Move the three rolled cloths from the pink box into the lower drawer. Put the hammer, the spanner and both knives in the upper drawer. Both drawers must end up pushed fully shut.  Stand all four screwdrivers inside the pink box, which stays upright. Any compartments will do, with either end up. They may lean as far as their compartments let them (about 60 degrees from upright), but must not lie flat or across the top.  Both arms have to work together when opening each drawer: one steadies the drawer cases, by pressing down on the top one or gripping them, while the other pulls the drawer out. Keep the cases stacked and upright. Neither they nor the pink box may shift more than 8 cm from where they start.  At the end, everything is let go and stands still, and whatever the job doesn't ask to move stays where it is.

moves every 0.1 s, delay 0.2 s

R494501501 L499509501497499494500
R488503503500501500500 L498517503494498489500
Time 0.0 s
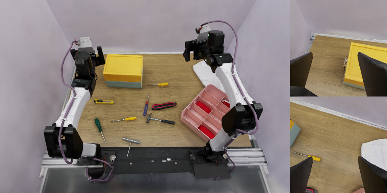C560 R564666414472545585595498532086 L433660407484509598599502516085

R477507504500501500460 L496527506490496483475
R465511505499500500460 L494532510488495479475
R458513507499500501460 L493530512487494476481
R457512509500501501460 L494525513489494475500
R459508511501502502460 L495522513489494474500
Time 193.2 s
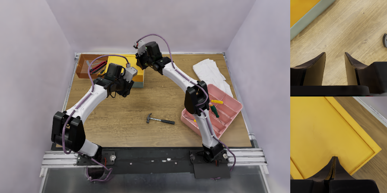C560 R489700424435548558567500575000 L479705375545576547571502430035

R503509498497500498500 L541509468502534498500
R503509498498500498500 L540513466501533498500
R503509498497500498500 L539516465500533498500
R503509498497500498500 L539520465499533499500
R503509498497500498500 L538523466498533499500
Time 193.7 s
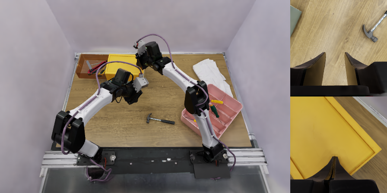C560 R489700424435548558567500575000 L492708365559575530541503409035

R503509498497500498500 L538525465497533500500
R503509499497500498500 L535523467497531499500
R503509499498500498500 L531520470497528499500
R503509499497500498500 L527515475497524499500
R503509498497500498500 L523511480497520498500
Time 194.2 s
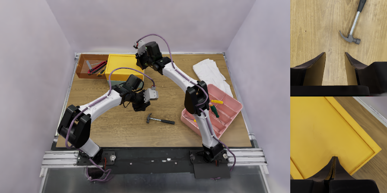C560 R489700424435548558567500575000 L504716354565576507508502400035

R503509498497500498500 L521507484497517498500
R503509498498500498500 L518505486498514498500
R503509498497500498500 L516504487497513498500
R503509498497500498500 L514503487497511498500
R503509498497500498500 L513504488497510498500
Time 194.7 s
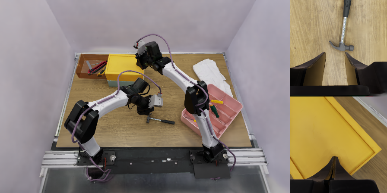C560 R489700424435548558567500575000 L510721349564576494490502401035

R503508498498500498500 L512505489497509499500
R502509498498500498500 L512506489496509499500
R502509498497500498500 L511504490496508499500
R503509498497500498500 L509502491496507498500
R503509499497500498500 L508499491497506498500
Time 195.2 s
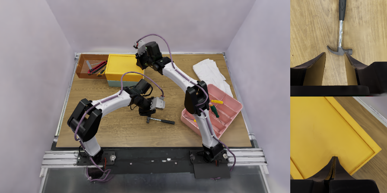C560 R489700424435548558567500575000 L512723348563577490483501401035

R503509498498500498500 L507498491497505498500
R502509498498500498500 L507499491497505498500
R502508498498500498500 L507499491496504498500
R503509498497500498500 L506499492497504499500
R503509499497500498500 L504500495497503499500
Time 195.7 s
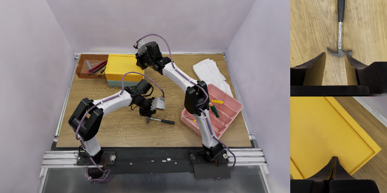C560 R489700424435548558567500575000 L513724347564576488480501402035

R503509499498500498500 L501500497
R502509498498500498500
R502509498497500498500
R503509498497500498500
R503508499498500498500 L499500502
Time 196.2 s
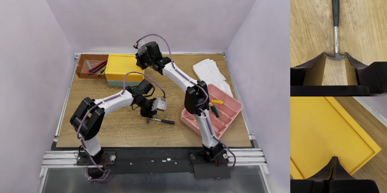C560 R489700424435548558567500575000 L514723346564575484477498403035

R503509498497500498500 L499500502
R502508498498500498500 L499500502
R502509498498500498500
R502509498498500498500
R503509498497500498500
R503509499497500498500 L505505502501499500500
R503508499498500498500 L511509504502498499500
R503509498498500498500 L518518501
R502509498497500498500 L522525499
R503509498497500498500 L518522497
R503509498498500498500 L514524496501498501500
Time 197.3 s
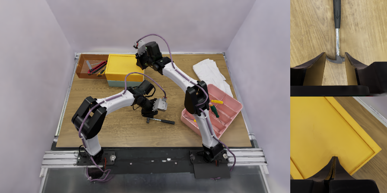C560 R489700424435548558567500575000 L517726346565574484476499403035

R502509498498500498500 L510523498
R502509498497500498500 L508519498
R503509498497500498500 L505521497
R503508499498500498500 L503520497
R503508498498500498500 L501518498
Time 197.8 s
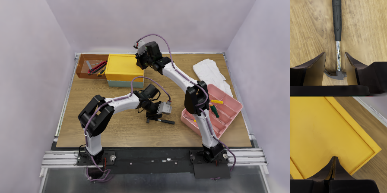C560 R489700424435548558567500575000 L523732345565574483475500403035

R502509498497500498500 L499518498500498502500
R503509498497500498500 L498517498500498502500
R503509498498500498500 L497517497500498503500
R503509498498500498500 L496515497500498503500
R502509498498500498500 L496513497500498502500
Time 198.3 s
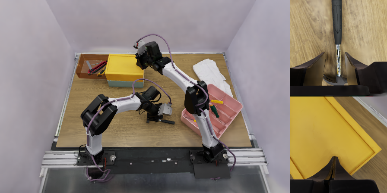C560 R489700424435548558567500575000 L524736344565574483475499403035

R503509498497500498500 L497510497
R503509498497500498500 L497509497
R503509499498500498500 L497509497
R503509498498500498500 L497509497500498502465
R503509498497500498500 L497508497500498502465
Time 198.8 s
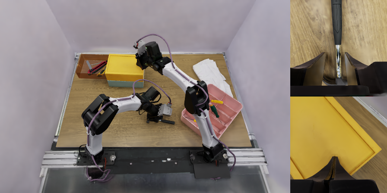C560 R489700424435548558567500575000 L524737344565574483475499403035

R503509498497500498500 L497506498500498502477
R503509498497500498500 L496506498500499503493
R502509498498500498500 L496505498500500503493
R502508498498500498500 L496505498500500503493
R502509498497500498500 L496502498
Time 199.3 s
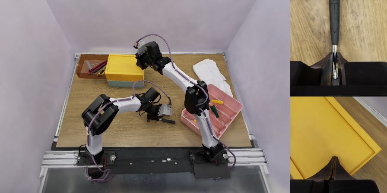C560 R489700424435548558567500575000 L524738344566574484477499403008

R503509499497500498500 L496498498
R503508499498500498500 L496498498
R503509498498500498500 L496499498
R502509498497500498500 L496499498
R503509498497500498500 L496499498
R503509498498500498500 L496499498
R503509498498500498500 L496499498
R502509498498500498500 L496499498
R503509498497500498500 L496499498
R503509498497500498500 L496499498
R503509498497500498500 L496498498
R502509498498500498500 L497498499
R502509498498500498500 L497498499
R503509498497500498500 L497498499
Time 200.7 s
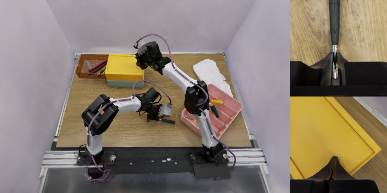C560 R489700424435548558567500575000 L524738344565574485477500403008

R503509499497500498500 L498498499
R503508498498500498500 L498498500
R502508498498500498500 L499498500
R502509498498500498500 L500498501
R503509499497500498500 L501498501
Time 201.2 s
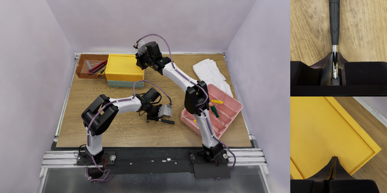C560 R489700424435548558567500575000 L523738344564576484477499403008

R503509499497500498500 L502498502
R503509498498500498500 L502498502
R502508498498500498500 L502498502
R502509498497500498500 L502498501
R503509498497500498500 L502498501
R503508499498500498500 L499494499499500500493
R503509498498500498500 L497489498498499501493
R503509498497500498500 L498475500499496500493
R503509498497500498500 L502460505501494499493
R503509498497500498500 L498451513504487496493
R502508498498500498500 L494445520506481494493
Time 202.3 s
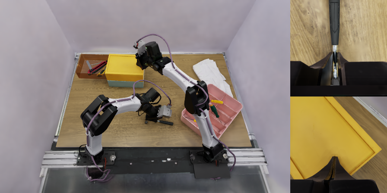C560 R489700424435548558567500575000 L520737341560578482478494403008

R502508498498500498500 L485449523506477493493
R502509498497500498500 L476458524505474494493
R503509498497500498500 L470470523503473496493
R503508499498500498500 L467477523502473497493
R503508498498500498500 L468476524503473497493
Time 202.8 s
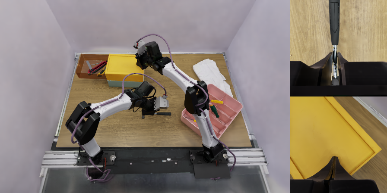C560 R489700424435548558567500575000 L514720347565576500498501400008

R503509498497500498500 L469475526504473496493
R503509498497500498500 L469474526505473496493
R503509498497500498500 L468475527505473496493
R502508498498500498500 L467476528505473496493
R502508498498500498500 L467476529505473495493
